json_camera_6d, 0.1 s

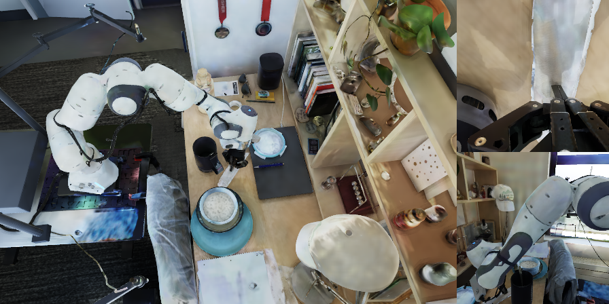R 17 78 1370, -18 69 70, 85 47 -24, 0. Camera 1273, 0 -46 -89
{"arm": {"position": [0.017, 0.078, 1.370], "rotation": [0.497, -0.555, 0.667, 0.849, 0.470, -0.242], "gripper": 0.000}}

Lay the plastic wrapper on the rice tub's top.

{"arm": {"position": [0.016, 0.078, 1.374], "rotation": [0.495, -0.560, 0.664, 0.851, 0.467, -0.240], "gripper": 0.040}}
